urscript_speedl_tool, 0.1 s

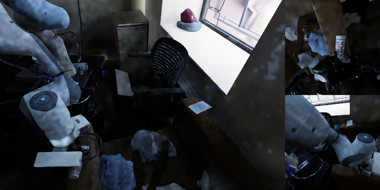R -270 632 290, 0 100 0, -100 0 0, 33. Camera 868, 0 68 73, 100 0 0

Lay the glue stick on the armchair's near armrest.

speedl(in_tool([0.000, 0.000, 0.000, 0.00, 0.00, 0.00]), a=5)
rq_move(205)
